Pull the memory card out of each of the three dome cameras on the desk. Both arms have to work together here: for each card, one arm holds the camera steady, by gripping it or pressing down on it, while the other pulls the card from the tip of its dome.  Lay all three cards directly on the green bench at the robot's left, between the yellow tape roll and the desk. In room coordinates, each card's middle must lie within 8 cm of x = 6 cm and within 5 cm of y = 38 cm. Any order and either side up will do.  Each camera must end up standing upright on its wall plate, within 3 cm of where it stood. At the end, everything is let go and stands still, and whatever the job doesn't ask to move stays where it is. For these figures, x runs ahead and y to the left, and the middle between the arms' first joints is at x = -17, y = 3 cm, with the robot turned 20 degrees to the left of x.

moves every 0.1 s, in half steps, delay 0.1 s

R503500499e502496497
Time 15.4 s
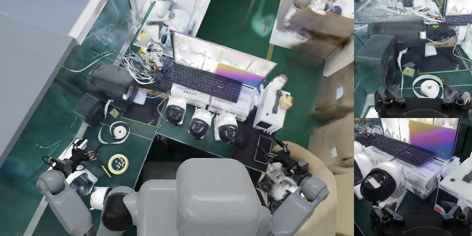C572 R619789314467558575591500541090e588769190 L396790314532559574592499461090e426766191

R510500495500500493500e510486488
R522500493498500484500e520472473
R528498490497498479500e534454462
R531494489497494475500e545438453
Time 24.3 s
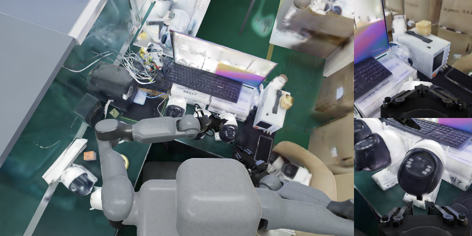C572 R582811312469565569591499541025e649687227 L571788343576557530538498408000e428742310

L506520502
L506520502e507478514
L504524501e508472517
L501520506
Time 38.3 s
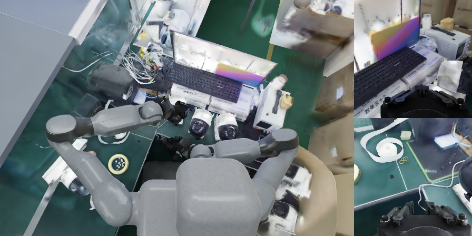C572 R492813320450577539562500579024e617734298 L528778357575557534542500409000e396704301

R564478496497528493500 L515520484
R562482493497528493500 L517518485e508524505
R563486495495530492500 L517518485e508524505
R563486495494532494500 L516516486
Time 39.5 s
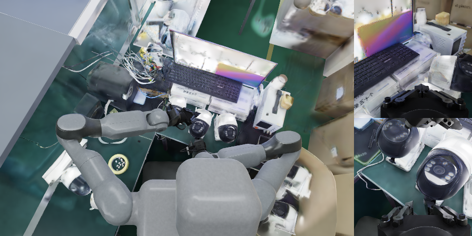C572 R527808318494587550596492526024e619733298 L535787352575557534541500409000e401711305

R517494514503508495500 L505508496
R512492515503506495500 L505506496
R516500505499510497500e475452531 L505506496
R513496509502508497500 L506508494
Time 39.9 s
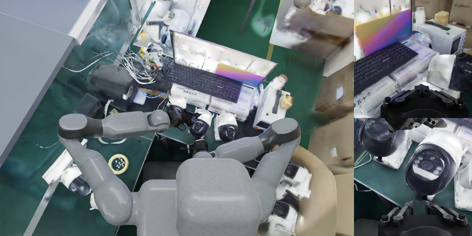C572 R531808318501587549598490516024e613721307 L536788351575557534541500409000e401712305

R512496508502506497500 L505506496
R509500504499506497500 L504504498
R510500507499506497500e479462522 L504504498
R510500507499506497500e476456522 L505506496e503514499
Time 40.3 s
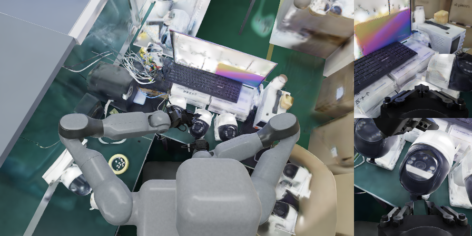C572 R533808319505587548599488511024e610715311 L537789350575557534541499409000e402713306

R509496508502506497500 L505504496
R505498508
Re486476510
Re489474510
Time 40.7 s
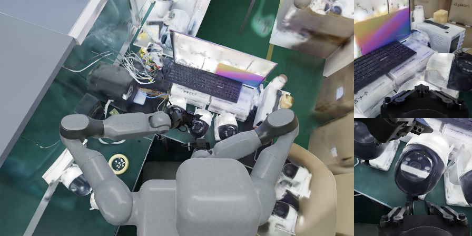C572 R535808319508587548599487507024e607710314 L537790350575557534541499409000e402714306

R498498506
hold
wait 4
R499504502500502500500 L499514497499500502500
R495510504499504502500 L501528496
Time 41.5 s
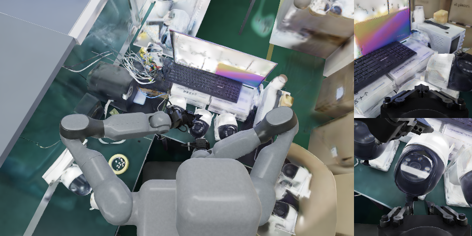C572 R535808320508587549599487507024e605708315 L537790350575557534541499409000e402715306

R493516507499506502500e466478519 L498532496
R492518509500508500500e455470526 L497528498
R496514517 L497522501
R497518512500502500500 L498522499
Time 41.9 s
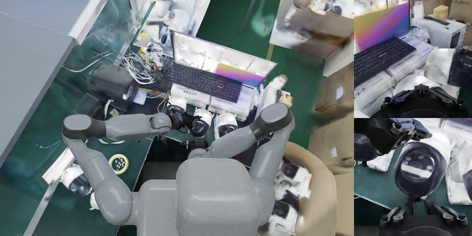C572 R533811321510587548599488503024e600705318 L537795349574558534541499409000e403717306

R503516507e482482510 L498516499
R505514503e476474511 L496514495
R503502509504498498476 L494514494
R502500504501500498476 L494514494
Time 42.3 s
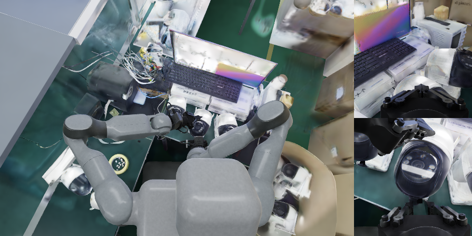C572 R533814322510588547599488502019e597703319 L538796350575557534542500409000e404717306

R502500501500500500486 L494514494
R499500502500500500492 L494514494
R500500500500500500492 L494512494
R500500500500500500492 L494512494
R500500493 L494512494
R502502487 L494512494
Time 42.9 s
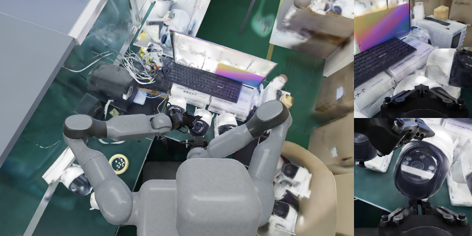C572 R534814323510587548599488502009e596702320 L538796350575557534542500409000e404717306

R500502481 L494512494
R500500478e477488509 L494512494
R495484478e475476510 L494512494
R492470483 L494512494
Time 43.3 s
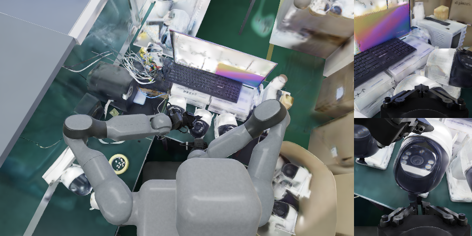C572 R534814320510587548599488501009e594701320 L538796350575557534542500409000e404717306

R492476490 L494512494
R490468489 L496484495
R489452483e478454505 L496456495
R488464490e478460505 L498460499e488498490
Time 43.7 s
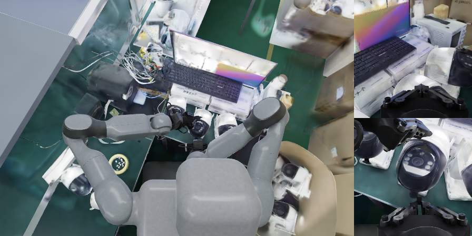C572 R533808317511588547599487501009e591698321 L537795349574559533542499409000e403717306

R490484501 L502474504e491508492
L501496498
L503494499
L502494501
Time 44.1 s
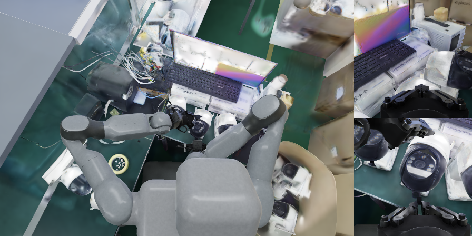C572 R531805316510587548599488502009e589693322 L537791349574558533542499409000e402717305

L502494501
L502496501
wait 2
R491500503502492504492 L496484502
R480500506504484505492 L491470503
R474504507506476506492 L488464507
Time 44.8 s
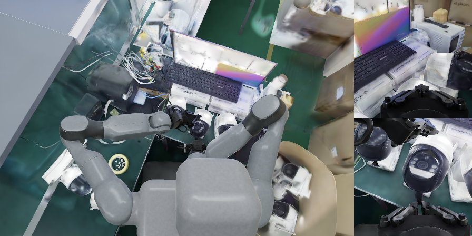C572 R529805317506587549599489506009e589693322 L537789349574558533541499409000e401716304

R466506509508470510492 L487466506
R466506509508468510492 L486468507
R466508509508468510492 L485470509
R467506510508468510492 L482472510500498500500
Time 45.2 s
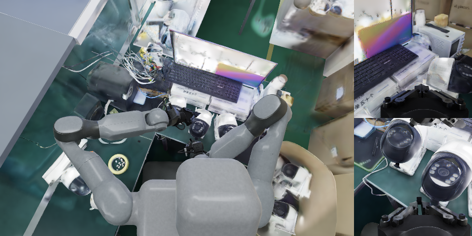C572 R521805319488584554596496527009e591691321 L534782351574558533541499409000e398712303

R468508508508468510492e540504486 L479474510
R467508510510468511492e543508485 L478478512500498500500
R470514509507470512492 L477480514500496500500
R466518512508468510492 L474484514
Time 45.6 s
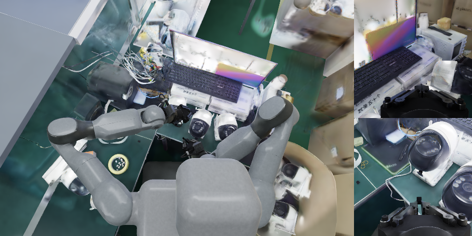C572 R511806320467578553586502551009e596691319 L530777353574558535543499410000e395709300

R461516515509468508492 L474486514500496500500
R455522514509470508492 L471490519
R450524515510468511492e498520503 L470494516499496502500
R447532508508470510492e494528506 L468496520
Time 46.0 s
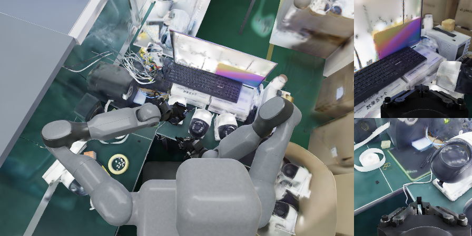C572 R501809322448571547571505570009e597691319 L524775355573558536545499411000e392708297

R450536511507472507492 L470496521500496500500
R443538503507472507492 L468498524502494501500
R445538505507474507492 L469498523
R442538501506474509492 L470498521500496500500
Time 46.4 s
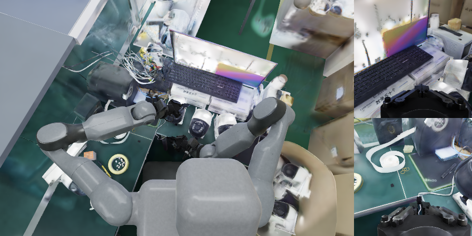C572 R489814324434564539554505584009e593697321 L518774359572558538547499412000e389707294

R440538504508474510492 L469500523500494500500
R440538504507472507492e482552505 L468500520
R441538502507472507492e487554501 L468500520500496500500
R441534510508476510492 L467502521500494500500
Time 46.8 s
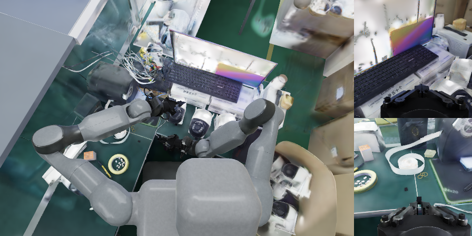C572 R476821324423557527535504594009e587705322 L513773362571558540549499413000e387706291

R441538507506476509492 L468502520500494500500
R438536503506474509492e478560497 L468502520
R440536504508474510492e485566493 L467502521499496502500
R457540508506484506492 L469502523499494502500
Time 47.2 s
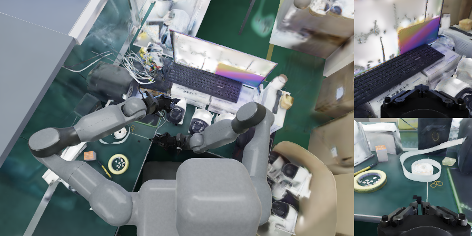C572 R464827324415550513516501599009e583714323 L507773366570558542551499414000e384705288

R465542506502490504492 L471500519
R472540499501494503492e494556487 L474502514500496500500
R480540501e505558482 L475502517
R490536501 L480502513500496500500
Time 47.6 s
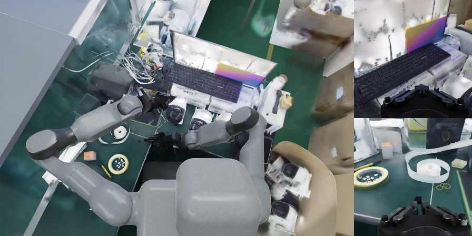C572 R456834325412548508509499600009e579724321 L502772369569558543554499416000e383705286

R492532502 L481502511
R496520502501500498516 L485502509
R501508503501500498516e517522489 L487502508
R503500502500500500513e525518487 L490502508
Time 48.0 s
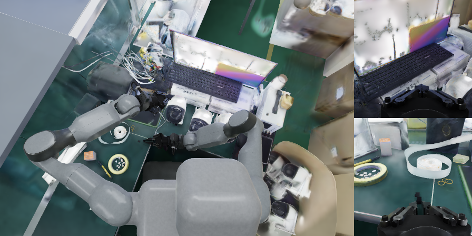C572 R455838325413548508509499600016e579730320 L499772370569557544555499416000e382704285

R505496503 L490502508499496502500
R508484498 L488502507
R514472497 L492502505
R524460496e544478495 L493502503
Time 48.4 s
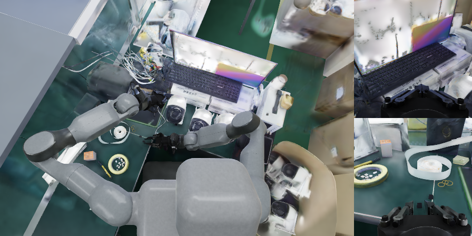C572 R455836324412548508509500600024e583730318 L498772372568558545556499417000e382704284

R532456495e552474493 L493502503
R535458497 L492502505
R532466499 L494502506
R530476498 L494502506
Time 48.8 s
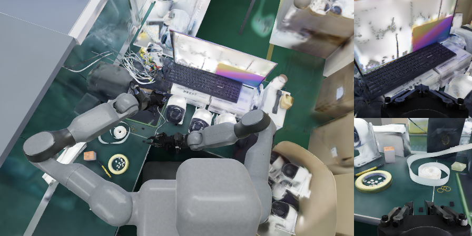C572 R460827323412547508509500600024e591725318 L497772372568558545556499417000e382704284

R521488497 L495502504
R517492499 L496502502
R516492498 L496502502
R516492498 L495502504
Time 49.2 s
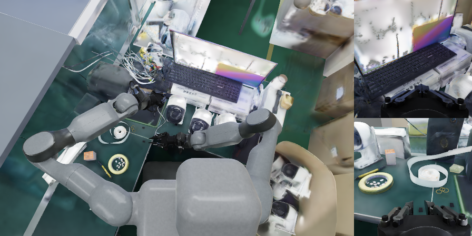C572 R464824322412547508509500600024e595722317 L497772372568558545556499417000e382704284

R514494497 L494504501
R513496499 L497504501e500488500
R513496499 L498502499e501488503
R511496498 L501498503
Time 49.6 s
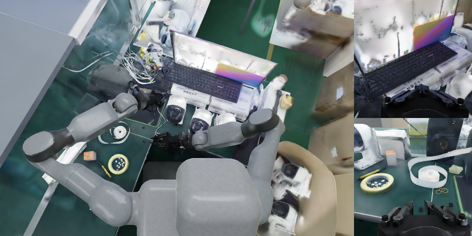C572 R465822322412547508509500600024e597720317 L496773372568558545556499417000e382703284

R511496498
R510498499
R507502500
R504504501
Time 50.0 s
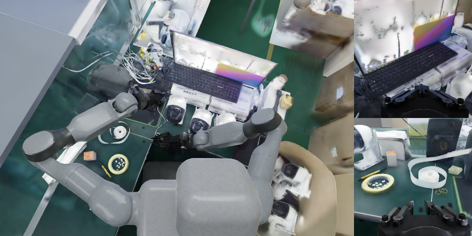C572 R467821322412547509510500600024e598719317 L496772372568558545556499417000e382703284

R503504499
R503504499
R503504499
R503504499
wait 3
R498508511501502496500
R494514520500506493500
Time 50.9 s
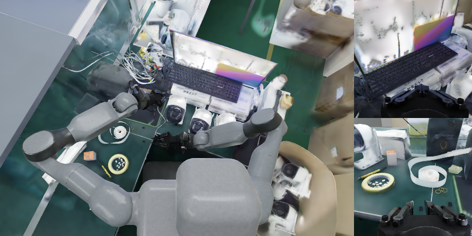C572 R467822322413548509510500600024e598719317 L496772373568558545556499417000e382703284

R483518537498512489500
R478522548497514486500
R473524552498514484500
R473524552498514484500
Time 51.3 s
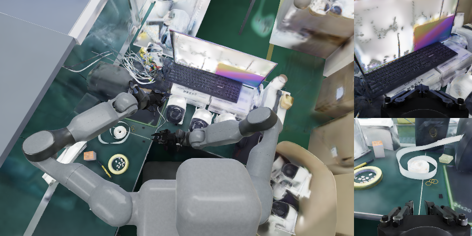C572 R466827329419557515518500598024e593719319 L496772373568558545556499417000e382703284

R478510531500508493500
R481510526499508494500
R486518529497510491500
R482514531498510492500
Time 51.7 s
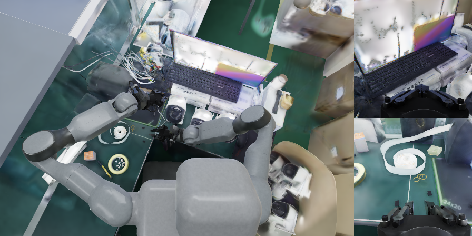C572 R463831337426564520526500597024e588720320 L496772373568558545556499417000e382703284

R484508521499506494500e489518498
R487508516499504494500e495522497
R490506515499506497500
R490506515499506497500
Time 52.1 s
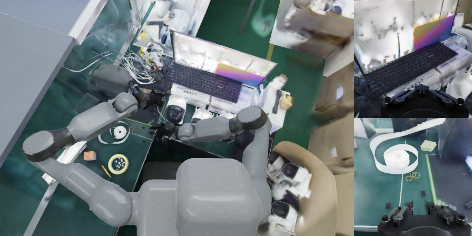C572 R461833341430568523530499595024e585723321 L496772373568558545556499417000e382703284

R492506509
R491502511499502497500
R495504508
R490502508500504500500e502518494
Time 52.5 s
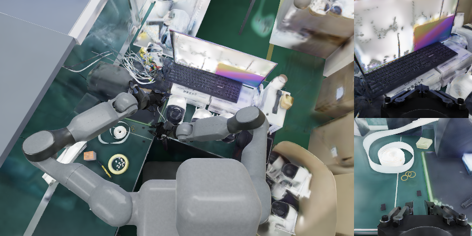C572 R461835343432570524532499595024e583724321 L496772373568558545556499417000e382703284

R493504510499504497500e503522492
R494502506
R496498507
hold
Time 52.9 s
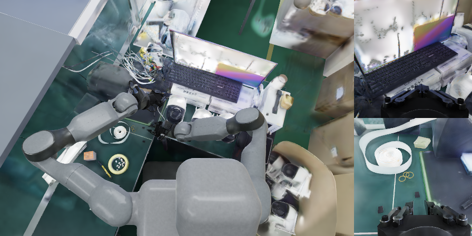C572 R460835344434571525534499594024e583726320 L496772373568558545556499417000e382703284

hold
hold
R489502502499498502500
R481506504501496503500
R474508507502494501500
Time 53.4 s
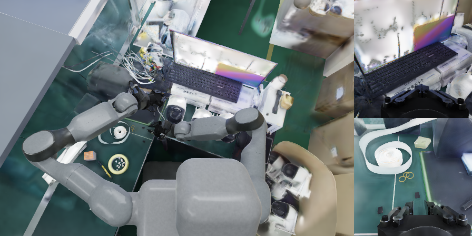C572 R459836345433570524533499594024e582727320 L496772373568558545556499417000e382703284

R472508503500494500500
R478506505e492522495
R484508502499496502500e498526492
R487510501
